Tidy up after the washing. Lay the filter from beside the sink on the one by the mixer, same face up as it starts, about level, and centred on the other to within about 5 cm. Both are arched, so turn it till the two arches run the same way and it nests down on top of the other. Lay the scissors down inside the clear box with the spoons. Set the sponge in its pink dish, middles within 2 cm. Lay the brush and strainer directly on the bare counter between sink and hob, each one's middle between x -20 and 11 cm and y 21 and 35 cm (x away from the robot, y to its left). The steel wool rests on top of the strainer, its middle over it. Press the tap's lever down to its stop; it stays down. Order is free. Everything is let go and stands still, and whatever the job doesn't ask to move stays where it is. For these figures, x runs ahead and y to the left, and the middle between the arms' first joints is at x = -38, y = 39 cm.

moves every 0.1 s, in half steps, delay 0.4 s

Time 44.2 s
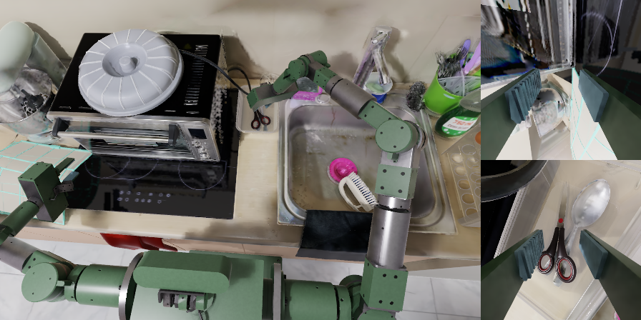C566 R509713395468592524589520540046e581627313 L363689329507552585488585449046e287693276

R510482497500500500518
R514478495500500500518e520500495
R516476493500500500505e524498492
R516478495
R516478495
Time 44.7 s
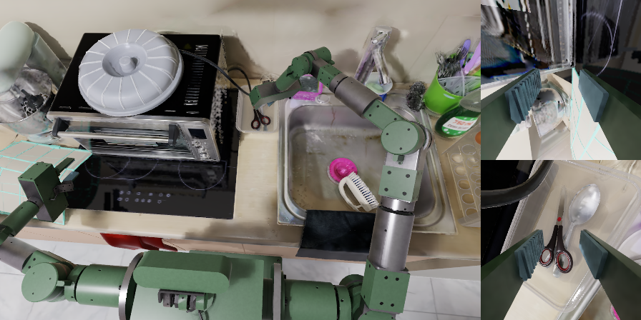C566 R511708394469592525590520540052e583625311 L363689329507552585488585449046e287693276

R510486497
R502496500
hold
hold
R527504490500500498500e517496491
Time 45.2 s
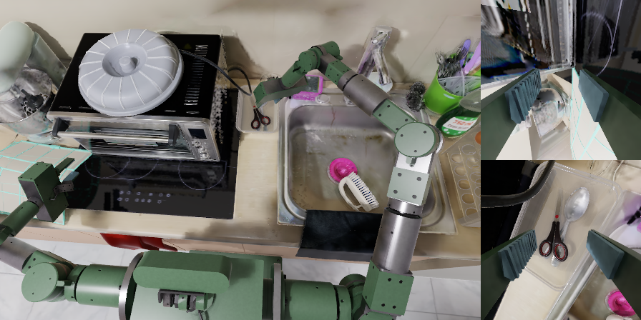C566 R515703393469592524590520539064e587624309 L363689329507552585488585449046e287693276

R590518464497498490500e558488470
R655534427491498483500e598484445
R689542397487498481500e623486423
R684546377487496483500e626492411
R644542384487496489500e607500418
R585528424492498495500e564504447
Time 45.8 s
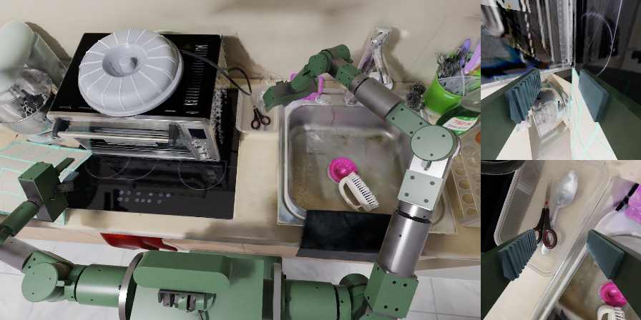C566 R527705387472594522590517540064e595622305 L363689329507552585488585449046e287693276

R534512470e527502478
R506500494
hold
hold
hold
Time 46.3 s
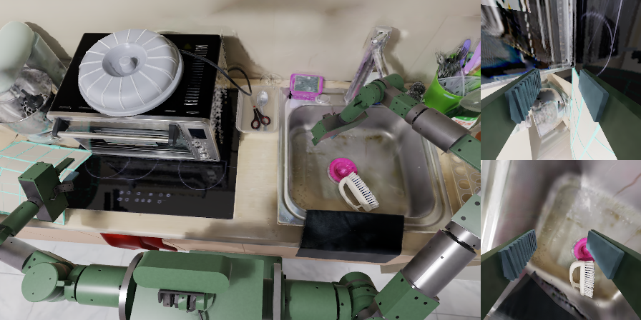C566 R564716361483598511590511541064e620621287 L363689329507552585488585449046e287693276

R531516486500500496500e513502489
R604552443495498486500e549510456
R671590388490496477500e583520420
R680606351486494479500e595532401
R644600348485492485500e586538404
R583568392489496493500e554530434
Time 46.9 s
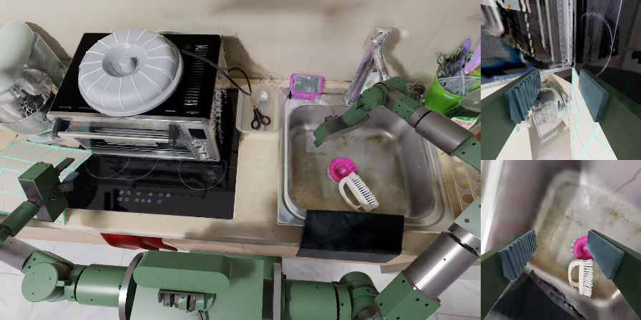C566 R569718358486598511590508542064e623622284 L363689329507552585488585449046e287693276

R529526456e522514472
R504504494
hold
hold
hold
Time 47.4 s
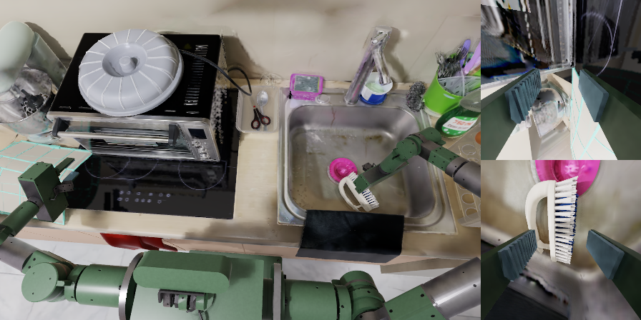C566 R604741326500600499589501546064e642628265 L363689329507552585488585449046e287693276

R500512502
R500524502
R500528502500502500500
R500526502
R500524502500502500500
R500524502
R500522502500502500500
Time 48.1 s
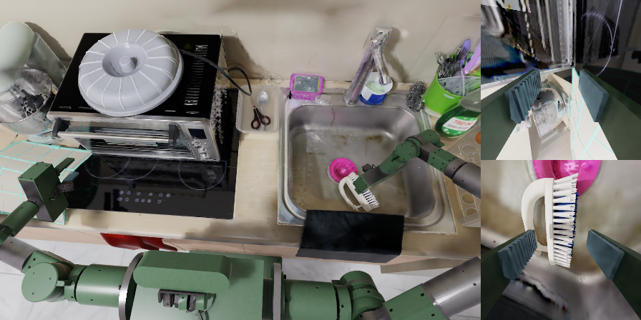C566 R604744326500600500589501546064e642630265 L363689329507552585488585449046e287693276

R500520502
R502518502
R500514500500502498500
R500506500500502498460
R500500500500500500460
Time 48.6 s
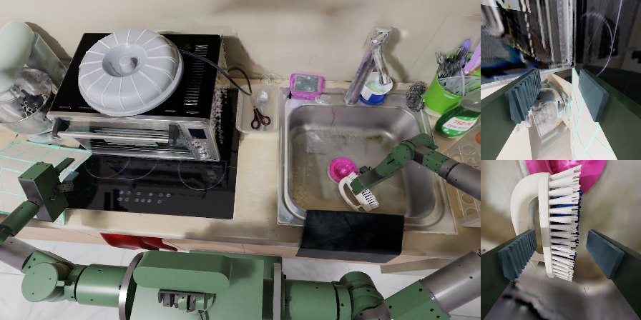C566 R603750327499600500589501545064e642631269 L363689329507552585488585449046e287693276

R500500500500500500476
R500500500500500500485
R500500500500500500485
R500500500500500500485
R500488500
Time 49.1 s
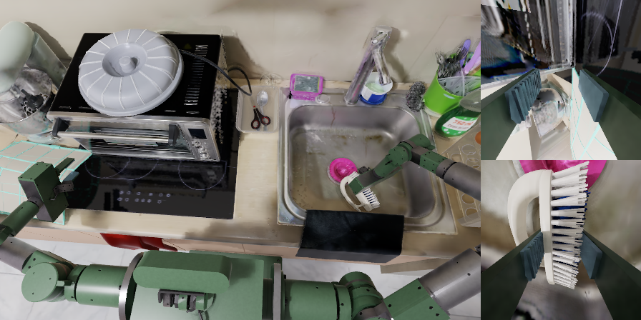C566 R604752328500600500590500544039e641632270 L363689329507552585488585449046e287693276

R500476500
R500472500
R500472500
R500476500
R500488502
hold
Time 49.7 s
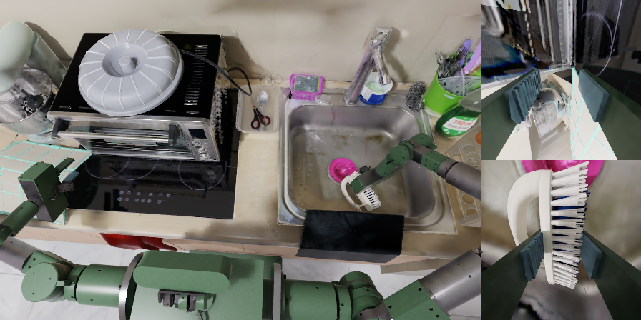C566 R604749327501600500590500544039e641631269 L363689329507552585488585449046e287693276

hold
hold
R472478508502502502490e490488505
R405428521504506506490e459456515
R335380522507508510490e423422523
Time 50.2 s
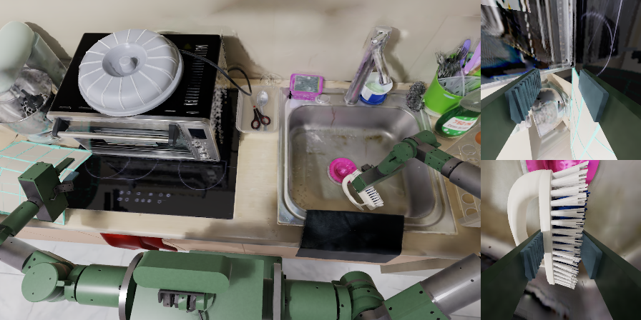C566 R604745327501600500590500544039e640628268 L363689329507552585488585449046e287693276

R306364502507506508490e401406517
R324386474504504504490e402414507
R386430470500502502490e430444501
R457474487e470478500
R494496498
hold
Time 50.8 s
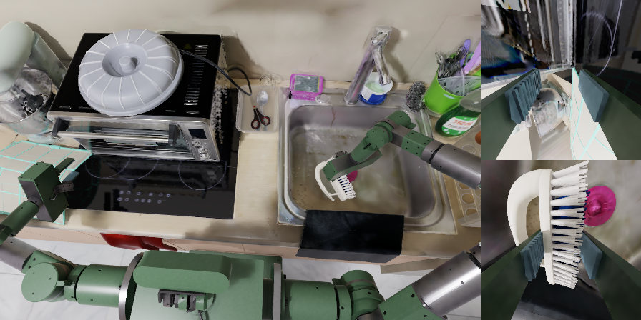C566 R570721329494600504593504537039e627615271 L363689329507552585488585449046e287693276

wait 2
R486492501500504500490e486490501
R446476498500510500490e452472507
R397462487500516498490e409452512
R360458474500520496490e373440513
R339466457498524496490e346440507
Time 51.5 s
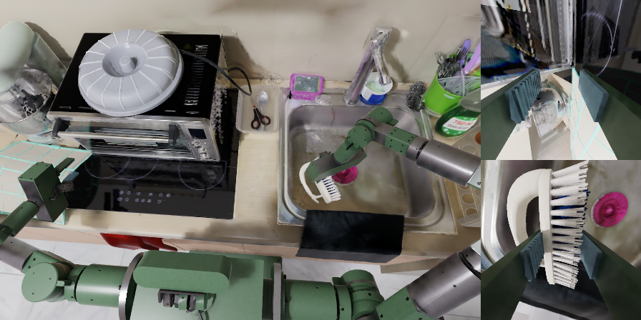C566 R559715326494600504593504538039e619609271 L363689329507552585488585449046e287693276

R342482443494524496490e341452497
R359498436494522494490e351466492
R392508439495520492490e379480488
R435508458498512494490e423490491
R475506484e470496496
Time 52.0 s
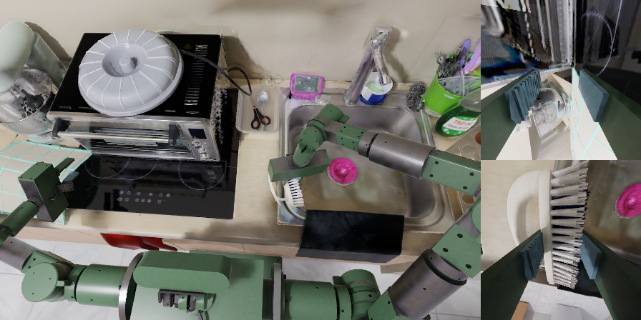C566 R527707319497600502598503517039e591596273 L363689329507552585488585449046e287693276

R496502498
hold
hold
hold
R500512500
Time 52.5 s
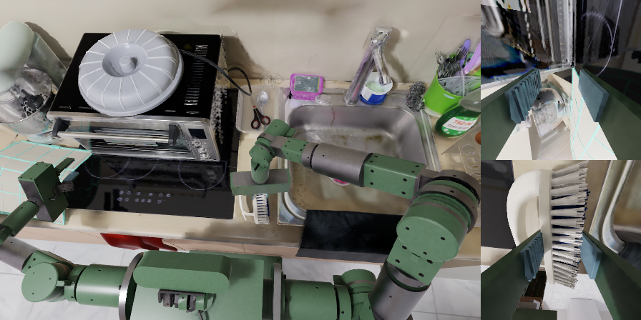C566 R507708308501600500600499506039e567592272 L363689329507552585488585449046e287693276

R500524500
R500526500e519520541
R500520500e527524546
R500510500498498500519
R500504498498500500519
R500500500500500500509
hold
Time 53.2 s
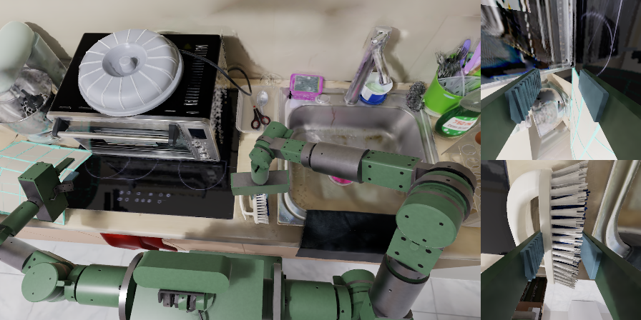C566 R507712309501600501600499505039e568594275 L363689329507552585488585449046e287693276

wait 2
R500488500
R500476500
R500472500e529506508
R500472500e533510516
R498472500
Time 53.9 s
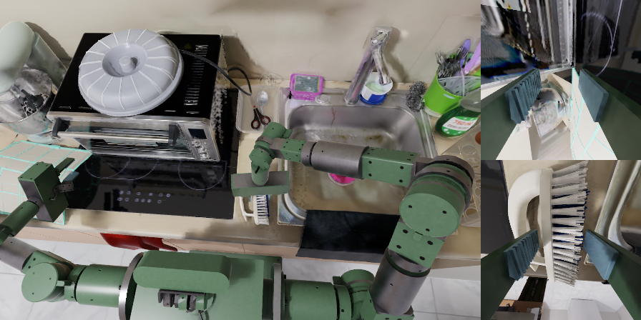C566 R507712308501600500600499505057e570595278 L363689329507552585488585449046e287693276

R500472500
R500472500
R500480500e521510513
R500492500e519512517
hold
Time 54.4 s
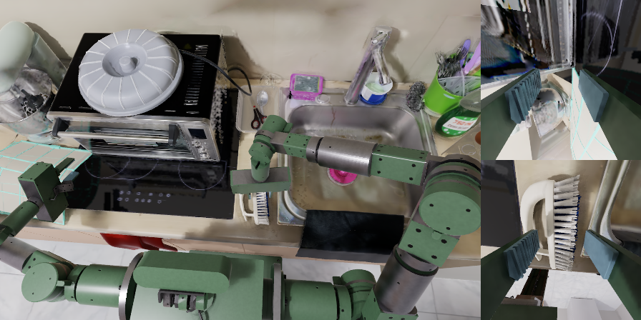C566 R507705308501600500600499505057e575596279 L363689329507552585488585449046e287693276

hold
hold
R520498523500506504500e524506504
R575500575499520510500e579526517
R645516620495536512500e636550523
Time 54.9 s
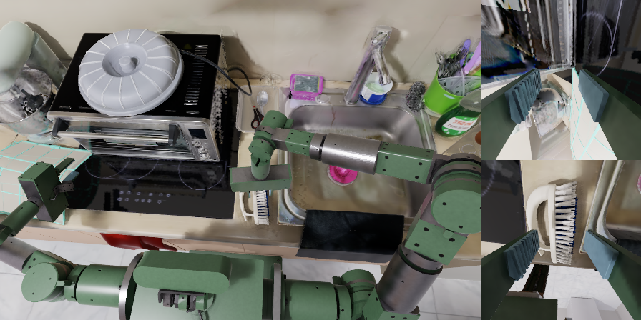C566 R507701308501600500600499505057e580598280 L363689329507552585488585449046e287693276

R691540623493544513500e656570517
R697560593491542509500e645574506
R634550547490528505500e592552500
R557526516494512502500e538524499
R510506501
hold
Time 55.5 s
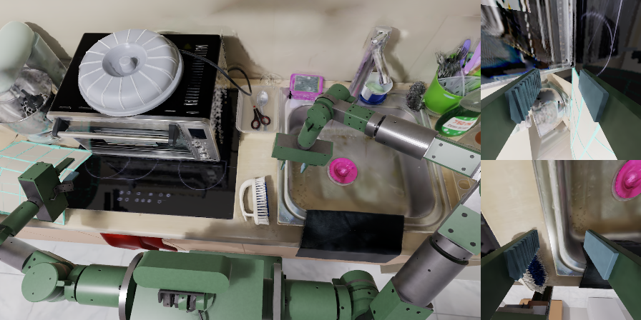C566 R539706332492600498597508479057e603607283 L363689329507552585488585449046e287693276

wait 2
R545546535502512498500e517522513
R655654589505538492500e557574538
R755744590505552482500e583614546
R661654535501528488500e550570525
R604598501497516490500e531546512
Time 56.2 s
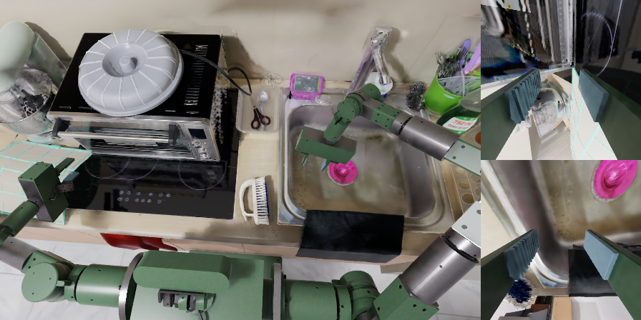C566 R553713337490599495595508469057e615615284 L363689329507552585488585449046e287693276

R554552504500508496500e517524507
R522518494
hold
hold
hold
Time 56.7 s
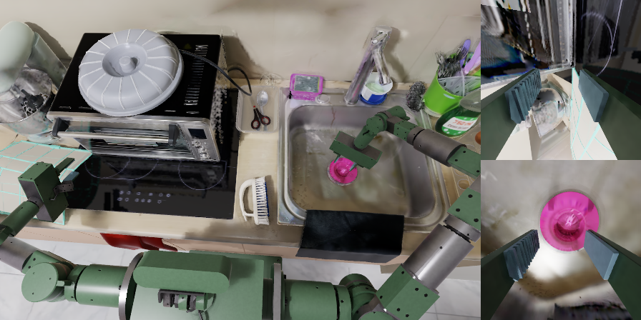C566 R592750351500600500583500445057e626631291 L363689329507552585488585449046e287693276

R498512500500500500460
R496524500500500500460
R496528500500500500464
R496528500500500500483
R496528500
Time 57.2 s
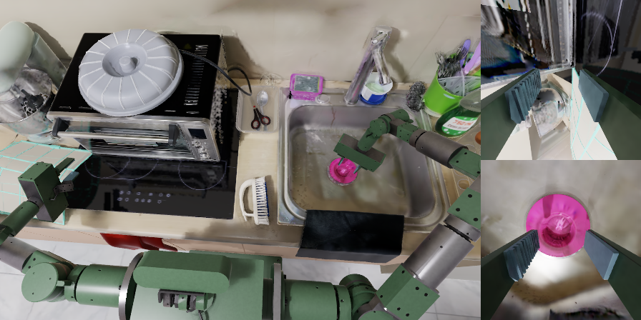C566 R594752350500600500583500444049e627632291 L363689329507552585488585449046e287693276

R496524500
R498524500
R500524500
R500524500
R500518500
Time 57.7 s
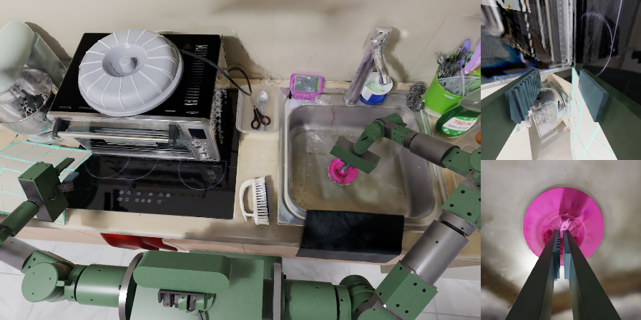C566 R592759351499600500583500444004e627635294 L363689329507552585488585449046e287693276

R500508500500500500540
R500502500500500500540
R500500500500500498527
R500500500500500500514
R500500500500500500514
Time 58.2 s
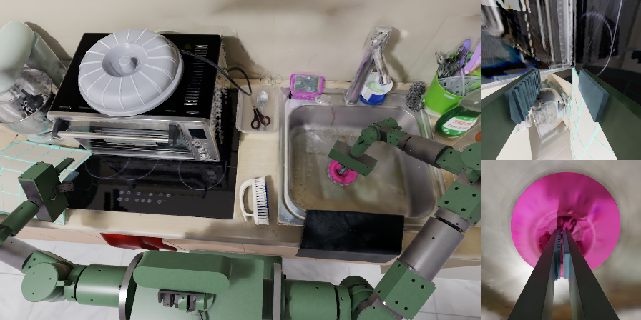C566 R592764350499600500583500444011e626638297 L363689329507552585488585449046e287693276

R502500500500500500514
R500488500500500500514
R500476500500500500514
R500472500500500500514
R500472500500500500514
R500470500500500500514
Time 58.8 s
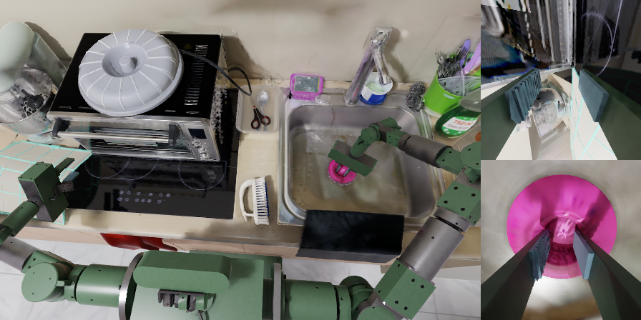C566 R592764351500600500583500444030e626637297 L363689329507552585488585449046e287693276

R500470500500500500514
R500482500500500500514
R502496500500500500514
R502500500500500500514
R500500500500500500514
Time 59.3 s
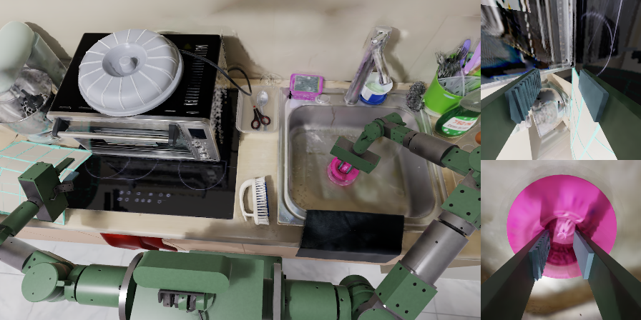C566 R593757351500600500583500444030e626634294 L363689329507552585488585449046e287693276

R500500500500500500514
R441446512502492502514e474472502
R315328517504472506514e416414500
R349360513504476506514e432430499
R336348475504470500514e415422486
R340350447500470496514e410420478
R408418470502482500514e449456486
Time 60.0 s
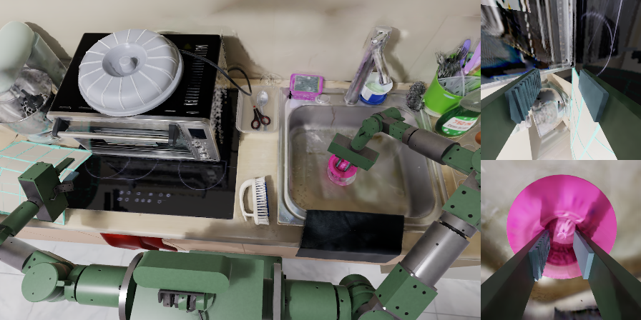C566 R582746352499600500586501448030e623630293 L363689329507552585488585449046e287693276

R487486493500496498514
R500500500500500500514
R500500500500500500514
R500500500500500500514
R453496511502490498514e464502525
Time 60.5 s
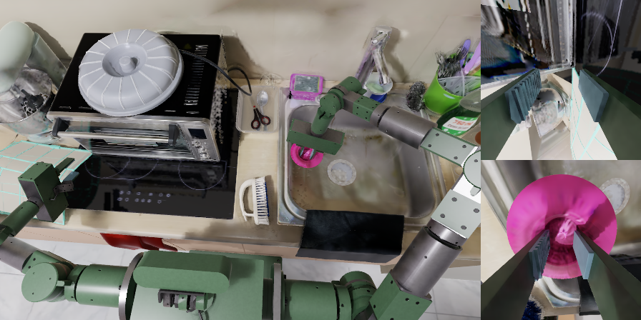C566 R548714347497600502595503467030e605613290 L363689329507552585488585449046e287693276

R341492525502470494514e387518578
R248498510498454496514e327540608
R280508483494462498514e349542583
R403510483496484498514e430522535
R484506495500496500514
R502500502500500500514
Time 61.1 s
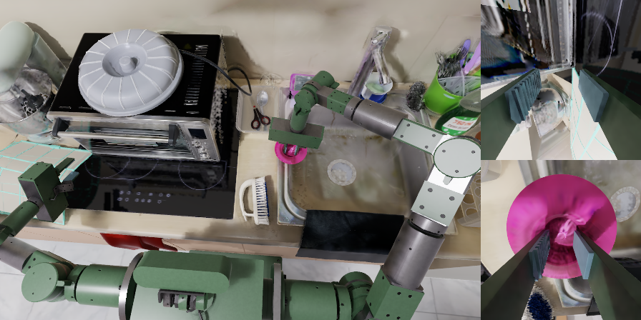C566 R527713350500600502598501481030e593614298 L363689329507552585488585449046e287693276

R500498500500500500514
R498500500500500500514
R500500500500500500515
R500512500500500500515
R500524500500500500514
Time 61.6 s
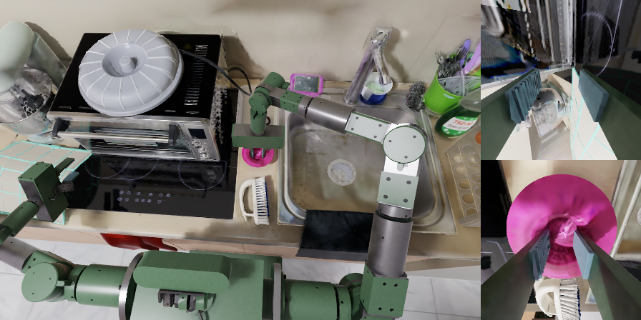C566 R506714347500600500600500493030e576619308 L363689329507552585488585449046e287693276

R500528500500500500514
R500520500500500500514
R500508500500500500496
hold
hold
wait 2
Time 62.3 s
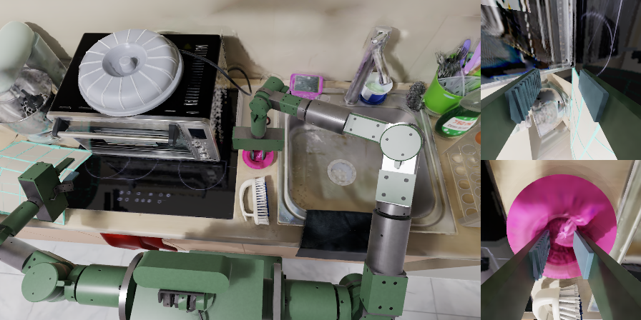C566 R507719348500600500600500493030e576621309 L363689329507552585488585449046e287693276

hold
R500488500500500500495
R500476500500500500495
R500472500
R500476500
R500476500500500500540
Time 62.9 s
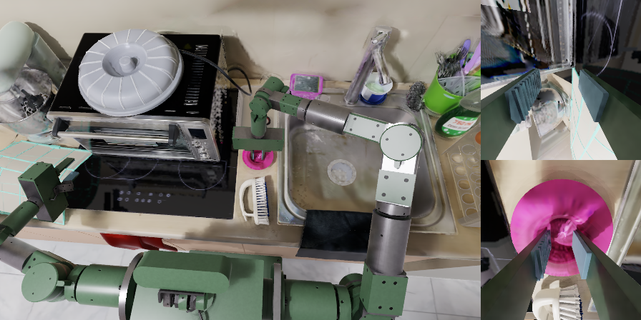C566 R507719348500600500600500493026e576621309 L363689329507552585488585449046e287693276

R500474500500500500540
R500472500500500500540
R500470500500500500527
R500470500500500500511
R500476500
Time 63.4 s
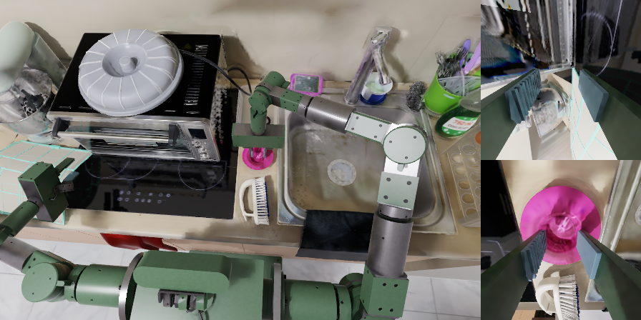C566 R507713347500600500600500493049e576619307 L363689329507552585488585449046e287693276

R500488500
hold
hold
hold
R523502508498506500500e516502501
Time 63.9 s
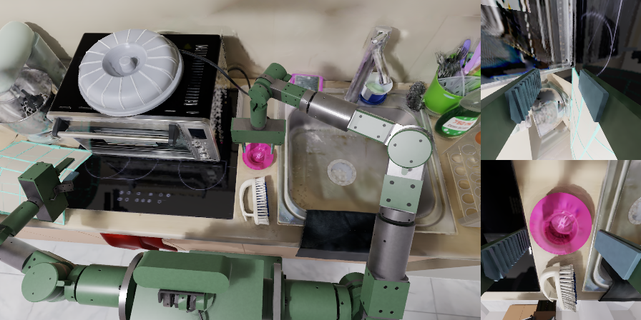C566 R507706347501600500600499493085e576617305 L363689329507552585488585449046e287693276

R588506530492522501500e556510498
R670514546482544503500e606522493
R738530544474560504500e643534482
R766544518468568506500e656546469
R771558483466570508500e657554455
R738562457468560508500e635552447
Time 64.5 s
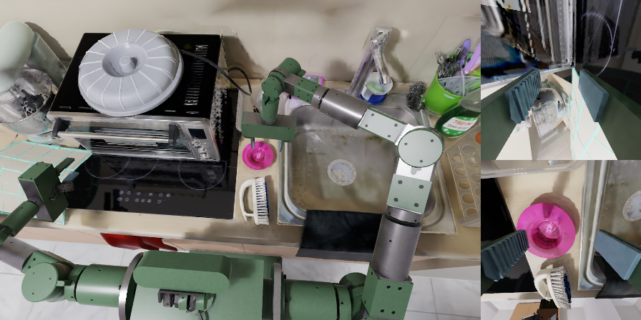C566 R519706351499600495598500481085e584618304 L363689329507552585488585449046e287693276

R689556445472548508500e605546451
R611536458482530505500e564530465
R541514481494512502500e525512486
R506502498
hold
